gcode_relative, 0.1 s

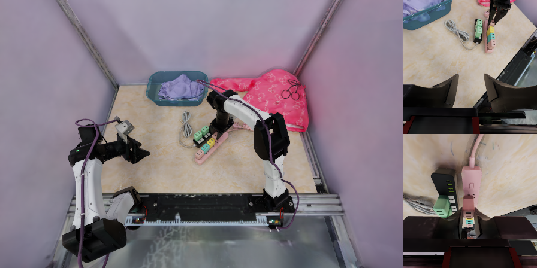R 321 -73 78, -1 -1 -100, -70 -72 1, 27. L 203 250 191, 54 -67 -51, -68 -70 21, 65. Camera -107 -21 856, 49 3 -87, 0 -100 -3

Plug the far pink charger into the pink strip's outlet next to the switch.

T1 G91 G1 X0.1 Y0.0 Z-6.6 A0.2 B-0.3 C0.0 S12.2
T2 G91 G1 X0.0 Y0.0 Z0.0 A0.0 B0.0 C0.0 S66.2
